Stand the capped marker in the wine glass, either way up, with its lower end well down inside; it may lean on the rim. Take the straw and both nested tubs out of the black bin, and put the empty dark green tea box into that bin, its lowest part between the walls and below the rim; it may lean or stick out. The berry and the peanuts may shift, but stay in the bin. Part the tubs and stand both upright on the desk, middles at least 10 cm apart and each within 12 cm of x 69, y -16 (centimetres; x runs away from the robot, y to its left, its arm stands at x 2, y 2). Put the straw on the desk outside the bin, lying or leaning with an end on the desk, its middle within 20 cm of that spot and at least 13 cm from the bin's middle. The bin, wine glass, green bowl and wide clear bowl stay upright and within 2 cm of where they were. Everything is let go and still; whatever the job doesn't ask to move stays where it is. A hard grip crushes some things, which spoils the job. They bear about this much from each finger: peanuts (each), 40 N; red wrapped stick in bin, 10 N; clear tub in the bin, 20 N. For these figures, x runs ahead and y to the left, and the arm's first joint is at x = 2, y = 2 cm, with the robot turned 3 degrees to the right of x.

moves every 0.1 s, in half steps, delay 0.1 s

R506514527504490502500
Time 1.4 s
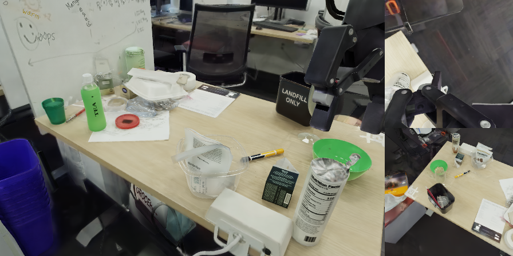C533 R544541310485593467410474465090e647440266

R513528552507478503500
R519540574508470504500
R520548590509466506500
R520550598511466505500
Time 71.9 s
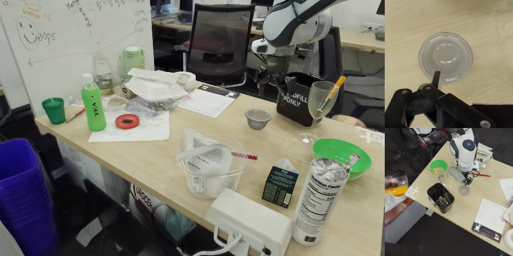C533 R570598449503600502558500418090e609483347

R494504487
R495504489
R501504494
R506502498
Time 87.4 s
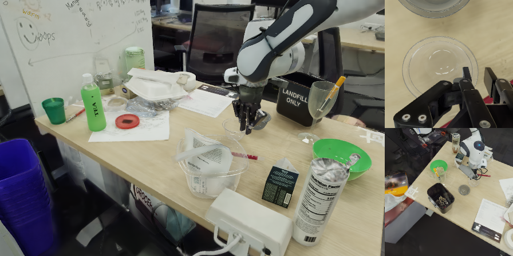C533 R546616430501600499557499418023e598488344

hold
hold
hold
hold
hold
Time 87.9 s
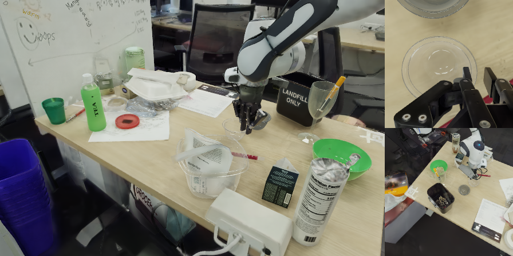C533 R547616430501600500557499418023e598487344

hold
R497472499
R497442499
R500402493499510498506
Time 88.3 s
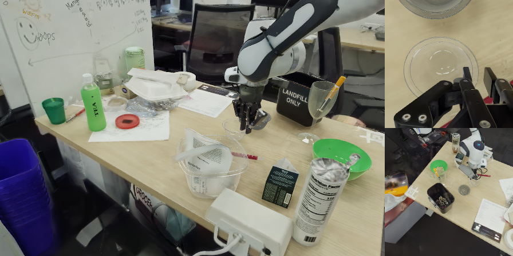C533 R546615431500600500557500418023e598486343

R504372485497518495506
R514388452496534491513
R522416425494544487508
R526452398494550484514
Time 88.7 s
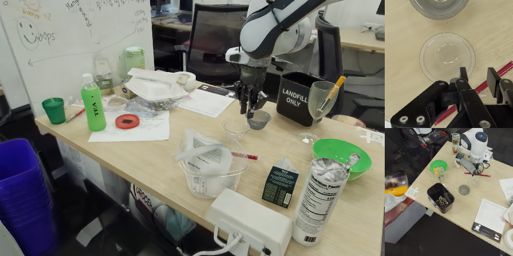C533 R546599431500600502549501413034e600478339

R528474387496552483507
R528480385496554483513
R529478389499556484507
R530472393500556486515
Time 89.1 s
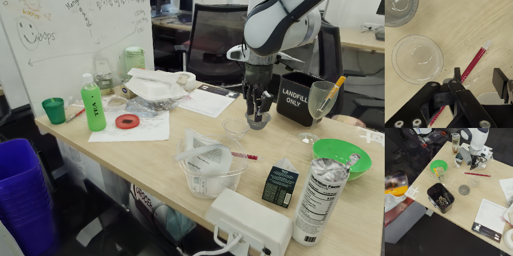C533 R549595416507600499526497404047e599468330

R530470398500556486511
R528468399500554486515
R528468399500554486508
R528468399500554486515
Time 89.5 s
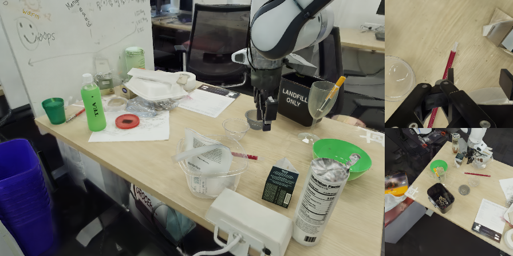C533 R552593401512599496500496400064e599461322

R528466399500556486508
R521470428501540487506
R519470434499536488507
R517472443499534488507
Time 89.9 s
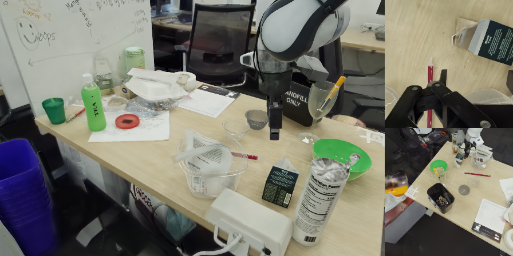C533 R555591388515598492477496403076e601455314

R516474446499534488506
R513478462501526490500
R509478467502522492508
R510478472502520492508
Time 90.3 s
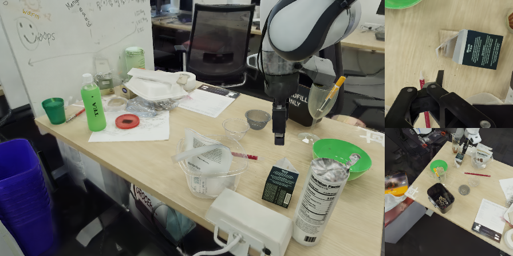C533 R557589380517598490463497407083e603452311

R508478473502520492506
R506478477502518492500
R505480479500516493500
R505480482500514493500
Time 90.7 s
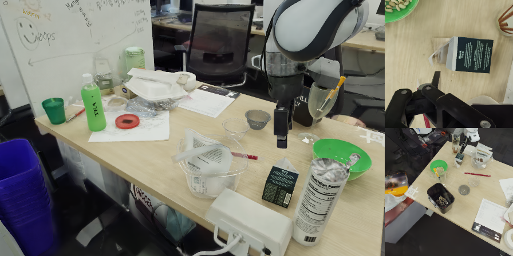C533 R558588376518598489456498410090e605451308

R504480485500514493500
R503480483500514493500
R501480490500512493500
R498482494500508493500
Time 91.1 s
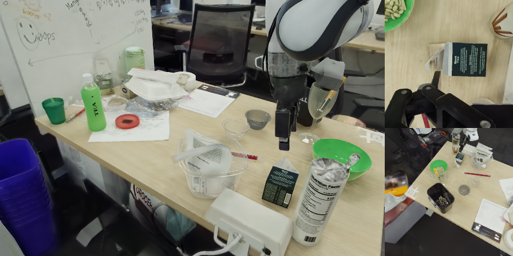C533 R559588373519597487451498413090e606450307

R497482499501506494500
R498484504501506494500
R498484504501504494500
R499484506501504494500
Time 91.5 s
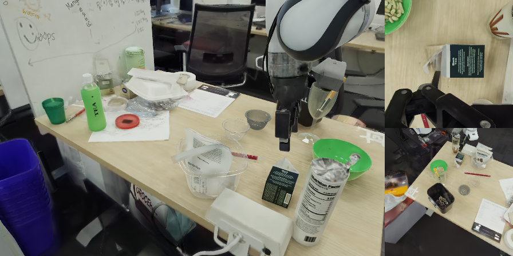C533 R559587372519597487450498414090e606449307

R496486505
R494488506
R496494508
R497498507
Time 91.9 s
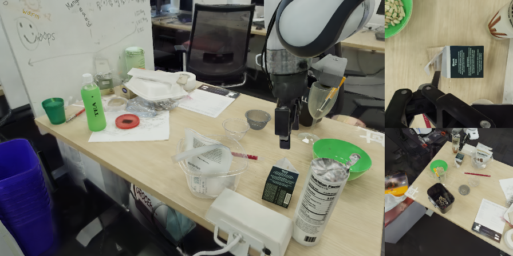C533 R559585372520597487448500414090e606449306

R501502504
R501504502
R501506502
R498506501
R498506501
R498506501
R498506501
R498504501
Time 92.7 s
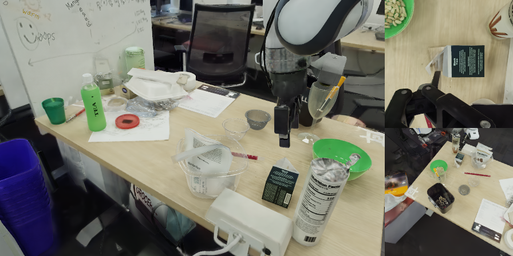C533 R559585373521597487448500414090e606449306

hold
hold
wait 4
R499530498
R499560498500498500500
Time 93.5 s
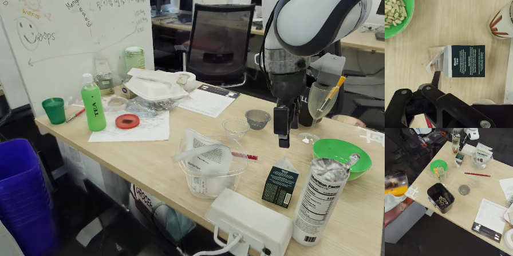C533 R559586373521597487448500414090e605450306

R499570498
R496588498499496503500
R496596498
R494584499499496506500
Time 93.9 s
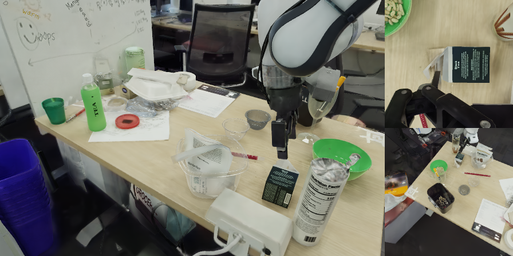C533 R559596372524596488450501414090e600454309

R494582499499498506500
R496574501500498507500
R492566503498500508500
R492556503498500508500
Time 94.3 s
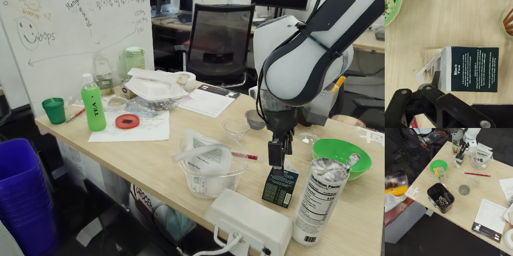C533 R560608372524596489451502413090e594459313

R493546504497500507500
R492538506497500507500
R492532506498500508500
R492528506498500508500
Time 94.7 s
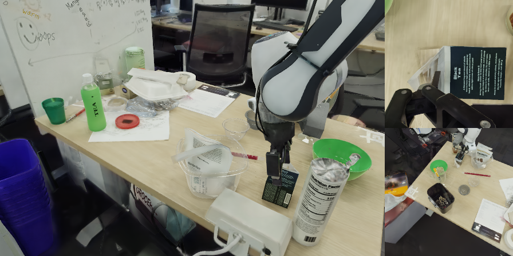C533 R560613372524596488451502413090e592462315

R493526504498500508500
R495524503497500507500
R494524502497500507500
R492520503498502508500
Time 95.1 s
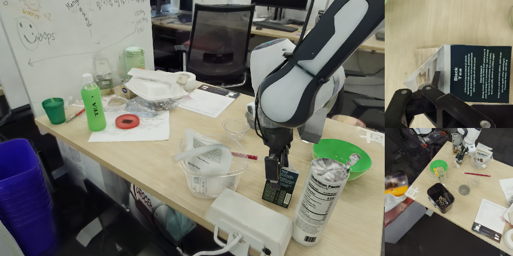C533 R560616372524596488451502413090e590464316

R492514503498502508500
R493508504498500508500
R495504503500500507500
R495504503500500507500
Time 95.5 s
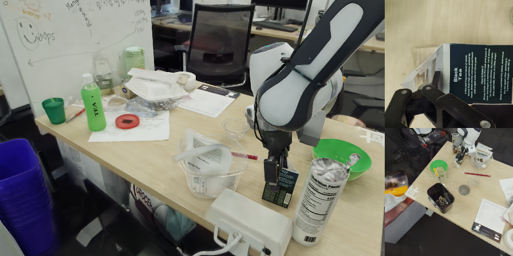C533 R560618372524596488451502413090e589465317

R495504503499500506500
R498504501
hold
hold
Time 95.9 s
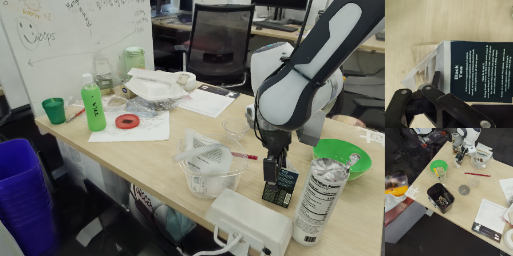C533 R559619372522597488451500413090e590465317

hold
hold
hold
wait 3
R502498499500500500464
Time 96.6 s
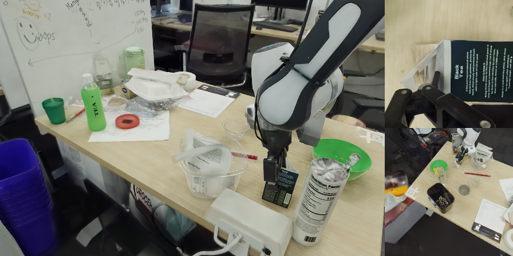C533 R559619372521597488451500413090e590465317

R502498499500500500464
R502498499500500500467
R502498499500500500478
R501500497500500500480
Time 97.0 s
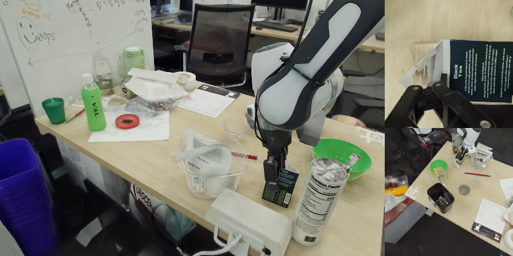C533 R559619372521597488451500413074e590465317

R501500497500500500481
R501500497500500500481
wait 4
R502458499
R502418499
R502376496501506502490
R507344493500510500490
R513324487500524500490
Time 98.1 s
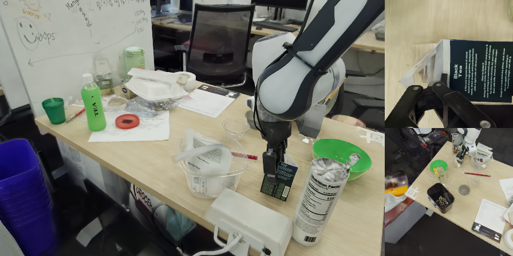C533 R557611374519597488450499413074e593461315

R517318482500536500490
R521328488501546502490
R523338494501552502490
R531366518501554502490
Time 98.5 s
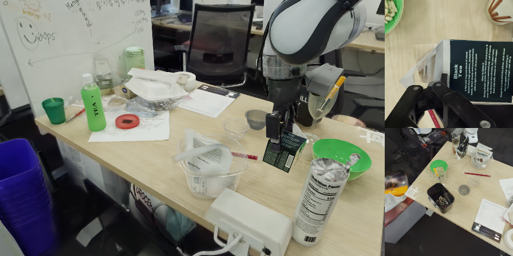C533 R557588376514598486436498423074e604451308

R535392537499556503490
R536422558499554503490
R535444570499550503490
R530460569498542501490
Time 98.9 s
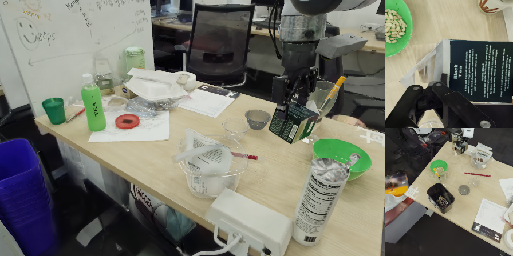C533 R561573383507599486419497441074e612446305

R526466571498542501490
R524470578497542499490
R520474573497538499490
R522474579496540498490
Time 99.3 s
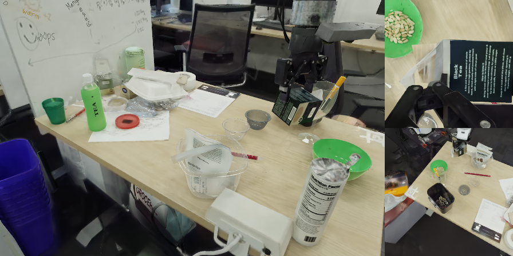C533 R566568395499599486408494461074e613447308

R523474584497542499490
R521474578496538498490
R521474582497538499490
R523472584496540501490
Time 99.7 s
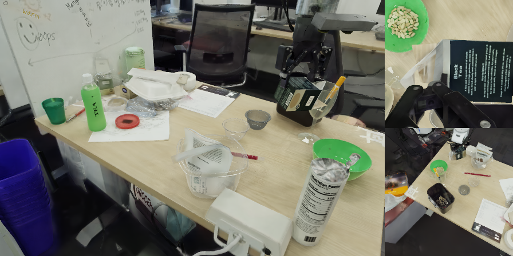C533 R570565407494599488403492478074e612449312

R519474579496538501490
R521474582496540501490
R523474584496540501490
R519476579494538499490e494530548
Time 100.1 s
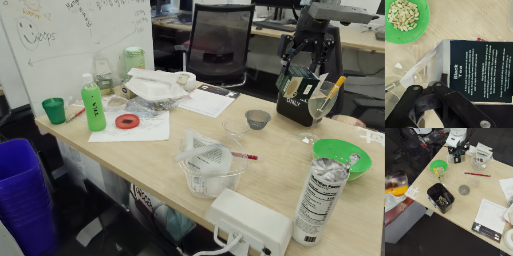C533 R573562418490599490401489494074e611452317

R520474580494538499490e496534551
R520474583496540501490
R515474576496536501490
R516476578495538503490
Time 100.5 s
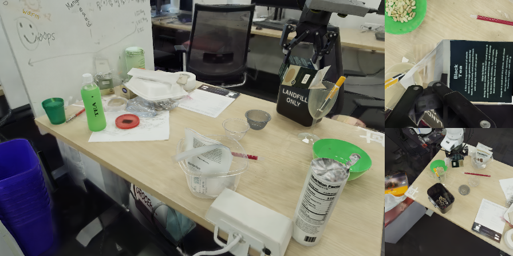C533 R577559430486599493402487512074e611455323

R519478581495540503490
R517482575494538502490
R524486578494538502490
R529492582494540502490
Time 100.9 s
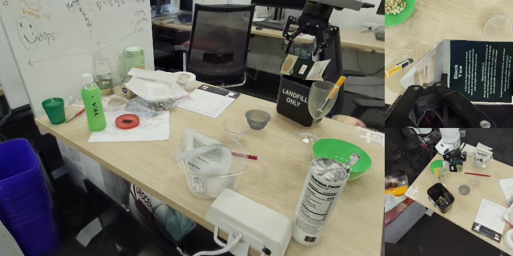C533 R581556442482598497406483530074e611460329

R526494571496536501490
R534502571496538501490
R538506571494538502490
R535506566494536502490
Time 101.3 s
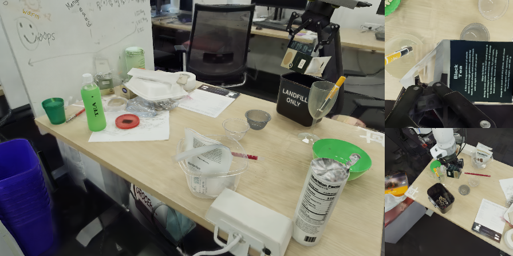C533 R587556455479598502415480549074e612466336

R542514566494536502490
R545520566495538503490
R543522560495536503490
R547526562497536502490
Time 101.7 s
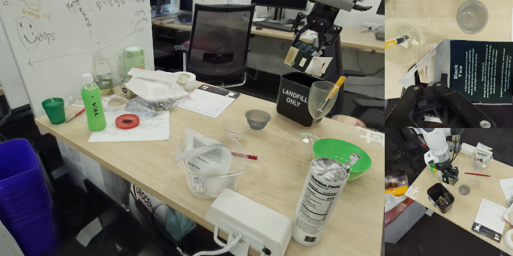C533 R594558463477597506424478562074e614471341

R547528562497536502490
R544528562498534501490
R529522550498526501490
R523520545498524501490
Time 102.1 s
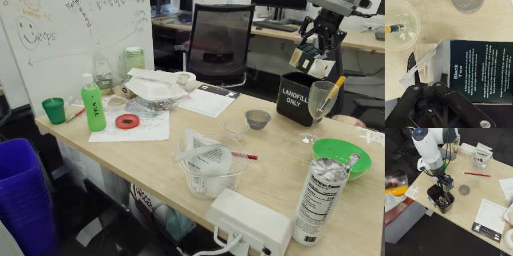C533 R603562471476597509436477573074e617477346

R517516539500522500490
R515512536500520500490
R512510533499516498490
R510508529499514498490
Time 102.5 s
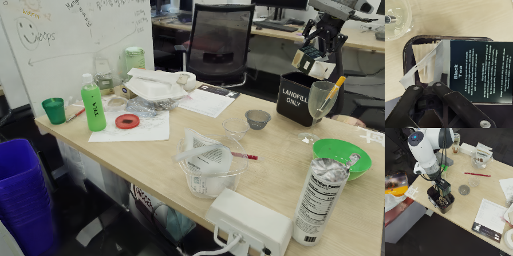C533 R607565476475596512444476579074e619482350

R507508524499512498490
R505508521497512499490
R505508518497512499490
R505506518497510499490
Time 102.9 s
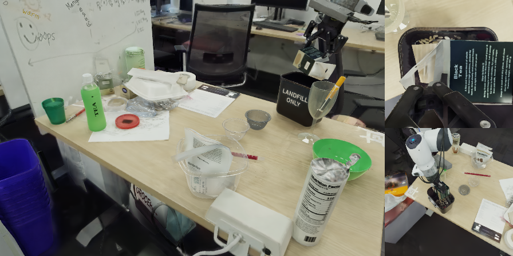C533 R610567480476596514448475582074e620485352

R503506515497510499490
R499502510497508499490
R494500506
R492498503
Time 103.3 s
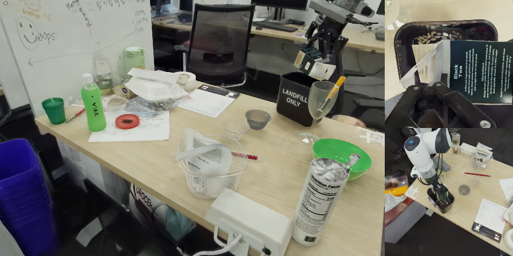C533 R612568481476596515451475584074e621487353

R491498501
R490498499
R492500498
R492500498
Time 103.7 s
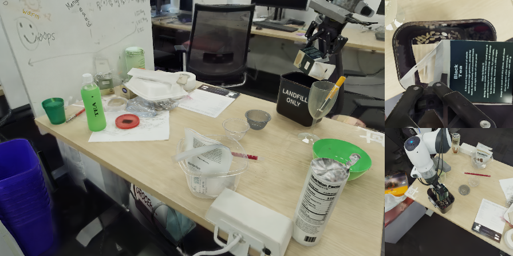C533 R611567482476596515452475584074e621487353

R495502496
R497500495
R498500494
R499498496
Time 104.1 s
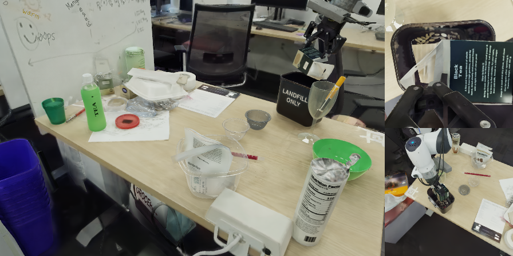C533 R610568482476596514452476585074e621488353

hold
hold
hold
hold
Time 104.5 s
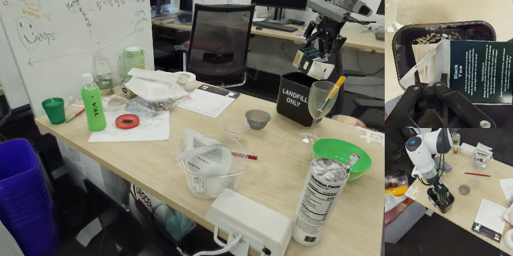C533 R610567482477596514452476585074e620489354

R498524494496502498490
R498548489491506494490
R497574492493506493490
R499592498496504493490
R501574504498502494490
